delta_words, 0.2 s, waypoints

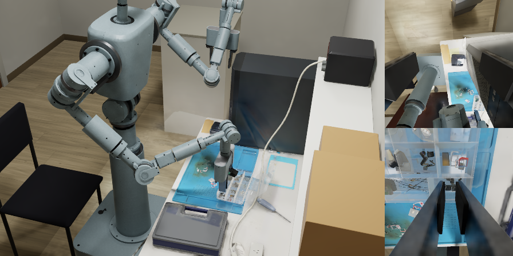R 127 1270 1419, 0 100 0, -33 0 -94, 13. L 139 1002 2033, -3 100 -1, 93 3 -37, 88. Camera 1315, 0 56 83, 100 0 0

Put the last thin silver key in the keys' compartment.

R left 1 up 23 away 14 tipaway 0 open 1 L right 0 close 1
